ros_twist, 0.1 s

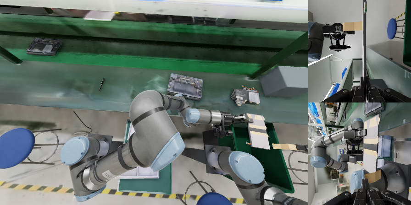R 98 -592 265, 4 94 -34, 0 -34 -94, 1. L 212 -458 203, 0 -100 -1, 0 1 -100, 6. Camera 59 36 752, 35 2 -93, 9 -100 1

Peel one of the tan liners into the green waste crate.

right_twist: {linear: {x: 0.041, y: -0.098, z: -0.266}, angular: {x: -0.68, y: 0.06, z: 0.03}}
right_gripper: {position: 0.000}
left_twist: {linear: {x: 0.000, y: 0.000, z: 0.000}, angular: {x: 0.00, y: 0.00, z: 0.00}}
left_gripper: {position: 0.000}
